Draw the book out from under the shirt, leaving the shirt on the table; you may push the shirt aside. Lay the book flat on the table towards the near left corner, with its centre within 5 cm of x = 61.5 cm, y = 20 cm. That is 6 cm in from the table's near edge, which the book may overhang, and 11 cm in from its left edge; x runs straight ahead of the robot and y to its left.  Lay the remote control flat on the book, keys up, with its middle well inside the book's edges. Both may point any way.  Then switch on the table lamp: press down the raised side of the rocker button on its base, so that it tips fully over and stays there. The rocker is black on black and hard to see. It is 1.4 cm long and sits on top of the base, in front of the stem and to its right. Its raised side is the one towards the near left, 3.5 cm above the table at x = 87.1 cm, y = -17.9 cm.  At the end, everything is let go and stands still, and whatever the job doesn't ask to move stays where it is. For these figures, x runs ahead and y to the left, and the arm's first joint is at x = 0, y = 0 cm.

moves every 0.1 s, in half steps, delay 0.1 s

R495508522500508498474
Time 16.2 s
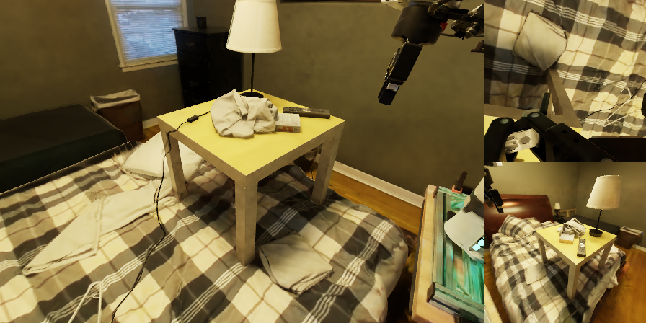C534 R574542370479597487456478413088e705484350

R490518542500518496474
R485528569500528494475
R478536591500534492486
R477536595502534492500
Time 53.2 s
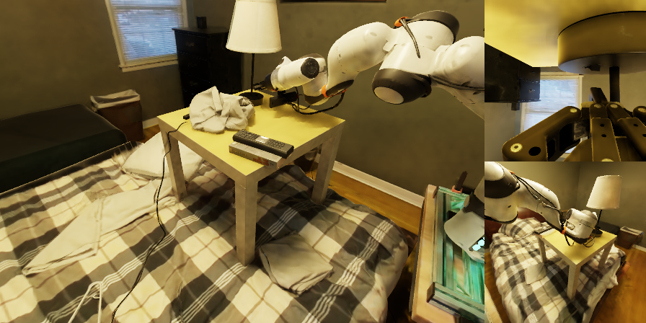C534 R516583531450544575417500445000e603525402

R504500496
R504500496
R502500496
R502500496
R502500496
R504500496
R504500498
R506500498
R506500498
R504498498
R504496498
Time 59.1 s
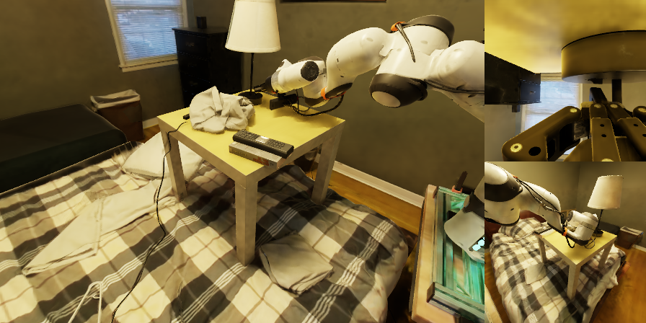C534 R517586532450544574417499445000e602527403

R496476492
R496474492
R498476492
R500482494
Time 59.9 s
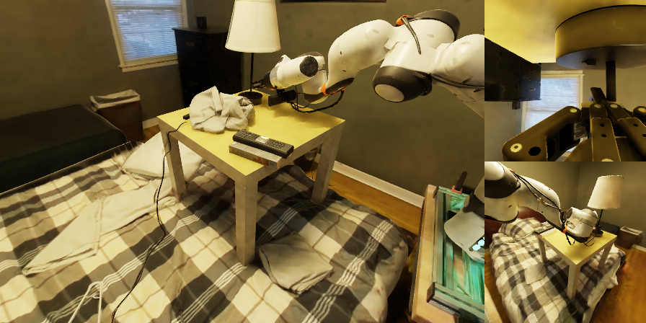C534 R515582531450544575416499445000e604524403

R504506498
hold
hold
hold
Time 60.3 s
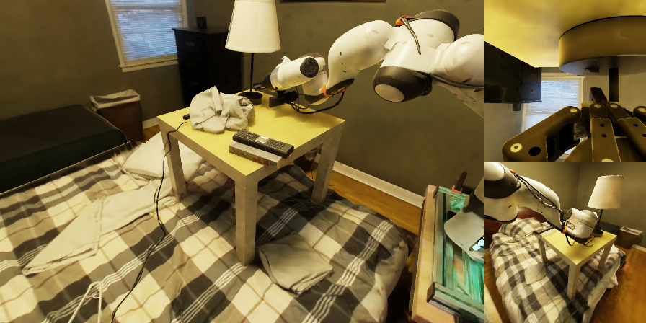C534 R516583531451545575416500445000e604524403

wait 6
R498504508
R495506516
R493512520
R493516522
R491516522
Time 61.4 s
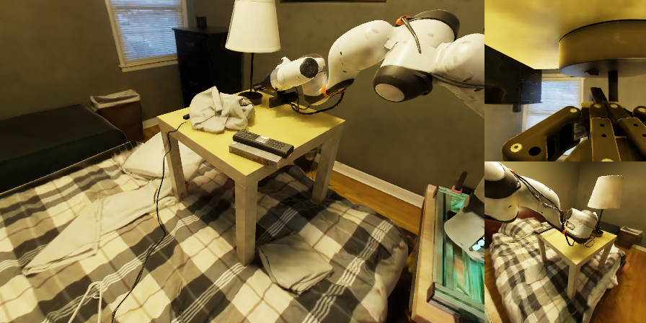C534 R516584531451545575416500445000e604524403

R489516519
R487514517
R487516513
R488516509
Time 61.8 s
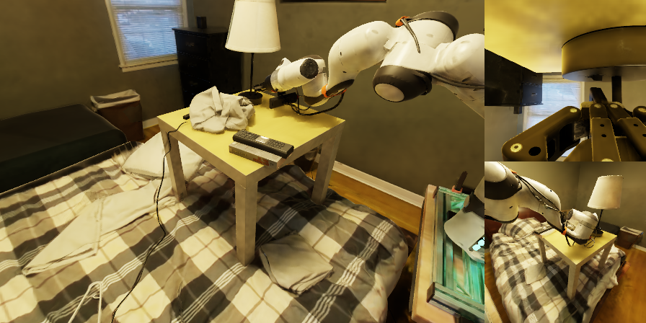C534 R517585532452546575416499446000e604525404

R490518506
R490516502
R490516498
R492516496
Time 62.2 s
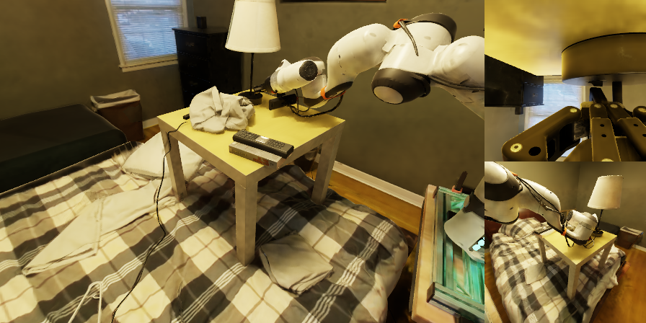C534 R517587532452546575416499446000e603526404

R494514496
R494514498
R494514500
R494512502
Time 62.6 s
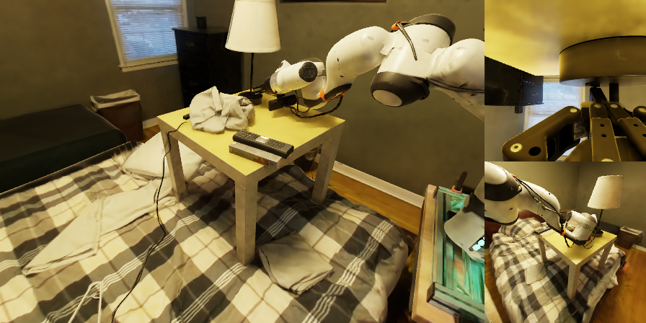C534 R516587531452545575416500446000e602527402

R496512502
R496510504
R494508502
R494506502
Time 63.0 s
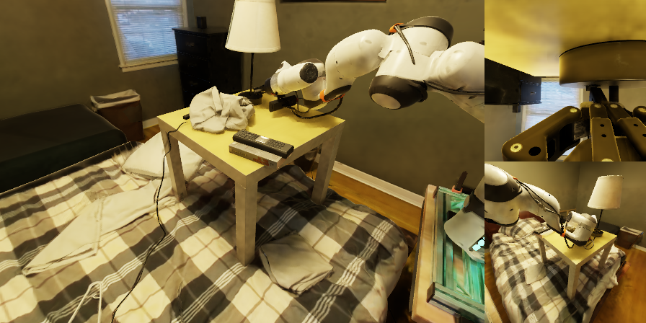C534 R516588531451545575416500445000e602528402

R494506502
R494506502
R496506502
R496506502
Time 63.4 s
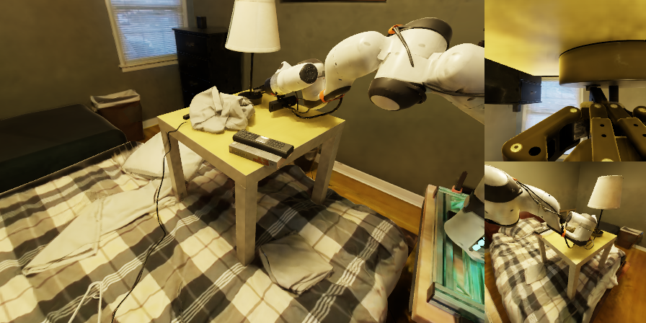C534 R516588531451544575416500445000e601529402

R498506502
R498506502
R500506500
R500506500
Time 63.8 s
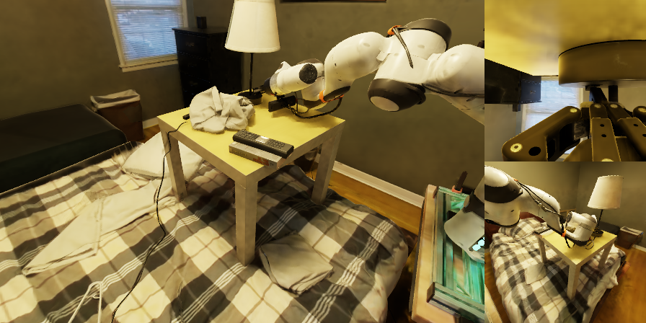C534 R516588531451544575416500445000e601529402

R502506500
R502506500
R502506500
R502506500
R506488494
R509470488
R528458469
R546446452
R567438435496500498540
R584434424494500496540
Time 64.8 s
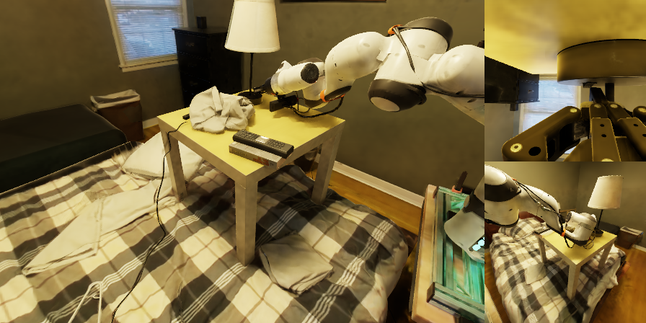C534 R517586529450544574417501444002e600528400

R586440428492502496540
R588444426481496489540e591336476
R588448426471490481540e686286547
R579464438467490480540e712296580
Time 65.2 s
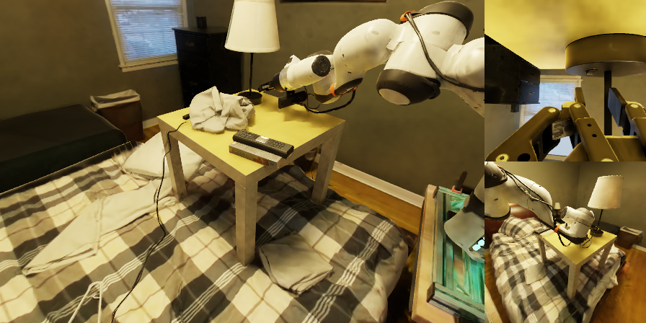C534 R525582522452548573417502444035e603519394

R559444437473484485540e726316589
R535404432483480487540e717344565
R529392429487478487530e700370540
R528398427491478486521e666396512
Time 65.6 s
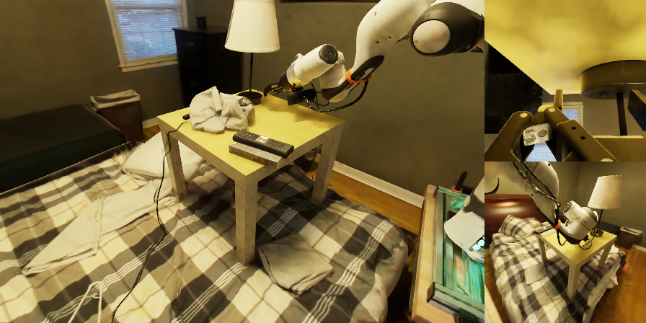C534 R533584521454560565417497444072e622502405

R530422425491480482512e632416494
R538446424487480477500
R540466424485482477500
R540478428485482477500
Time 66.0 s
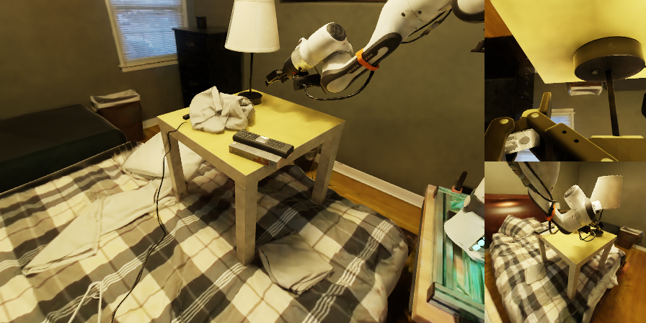C534 R535573517453566558421497439089e640493410

R537484434489484479500
R535488440493486482500
R533488444495486482500
R531488445495488482500
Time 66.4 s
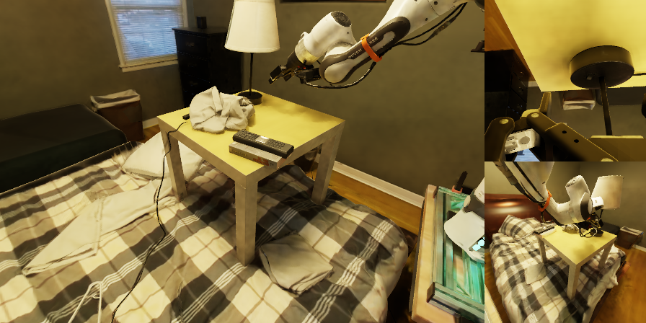C534 R538571513453572552423496436089e647490410

R529488447495488482500
R529486449495488484500
R527488449497488484500
R524490453499490486500
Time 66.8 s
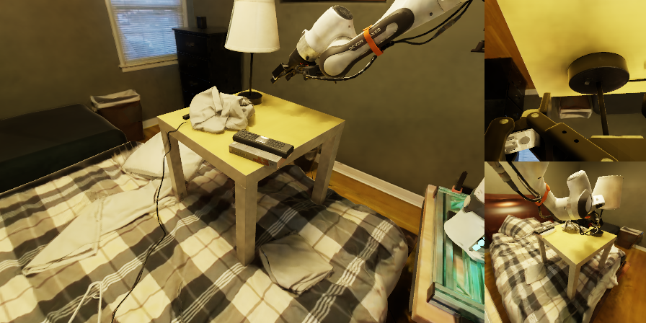C534 R539570511454575548424496435089e649488409

R522494457501492486500
R518496459501492488500
R518496461503492488500
R516494461502492490500
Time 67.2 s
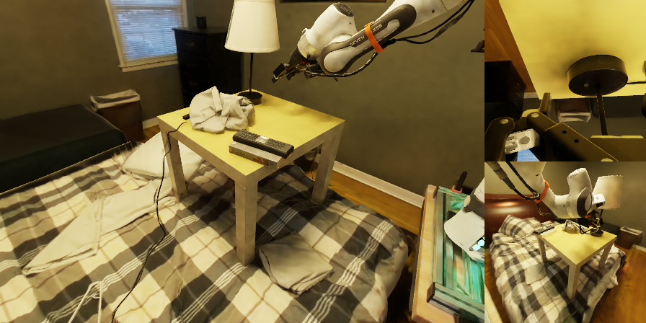C534 R540569511455576546425496434089e650488408

R516494463502492490500
R516492465502494490500
R513492475502496492500
R511492485
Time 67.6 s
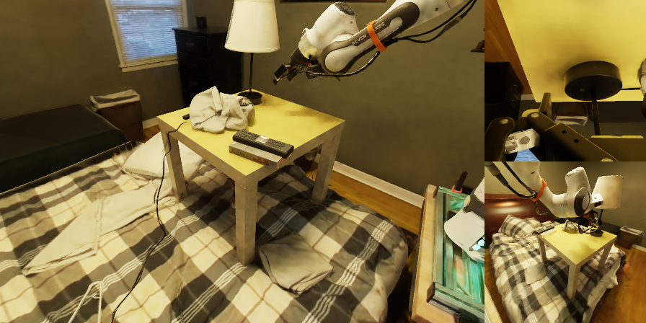C534 R541569507456578545427499432089e651486406

R506496494
hold
R498504506
R496504508
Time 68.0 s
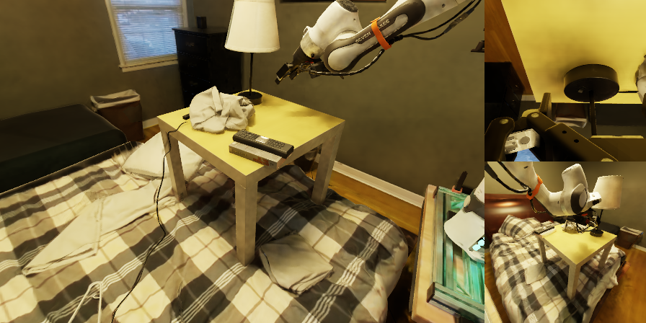C534 R543568505458578546427501432089e652484403

R496502508
R494502508
R494502508
R494502506
R494502506
R494500506
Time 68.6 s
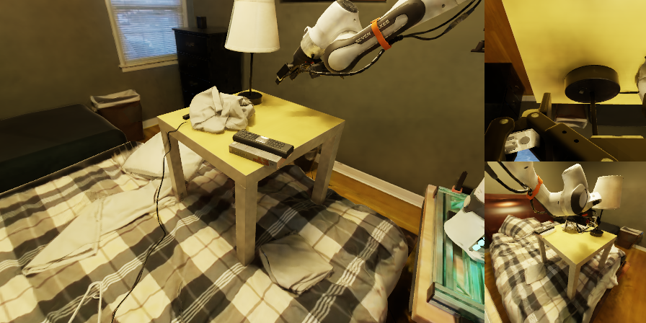C534 R543569505458578546427501432089e652484403

R492498506
R494498506
R494498504
R496498502
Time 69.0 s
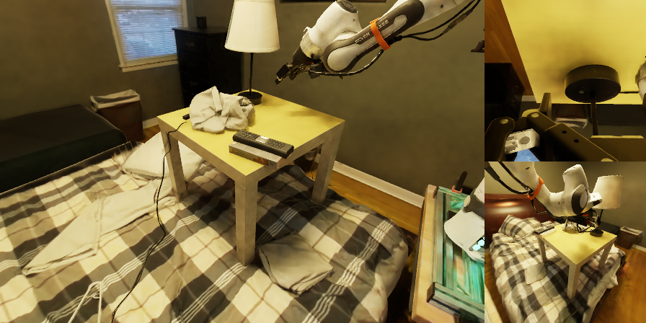C534 R543569506458578546427500432089e651485404

hold
hold
hold
hold
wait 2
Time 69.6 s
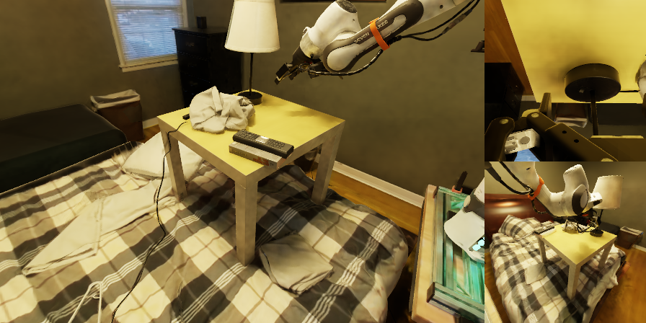C534 R542569506457578546427500432089e651485404

hold
hold
hold
hold
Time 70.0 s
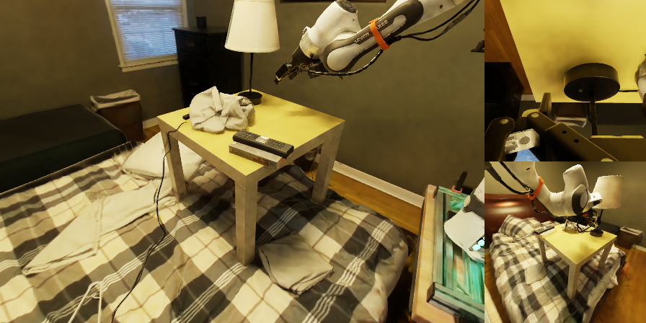C534 R542568506457578546427500432089e651485404

hold
hold
hold
hold
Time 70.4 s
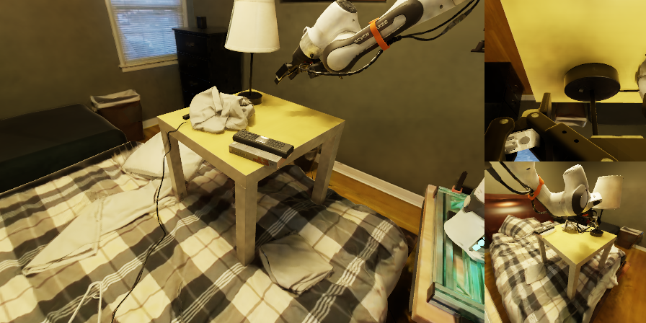C534 R542569506457578546427500432089e651485404

done
